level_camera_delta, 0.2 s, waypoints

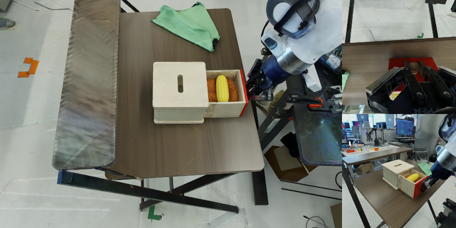R 226 702 424, -38 92 -1, 1 -1 -100, 24. Camera 755, 0 89 45, 100 0 0

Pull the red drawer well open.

R497498504501500501476
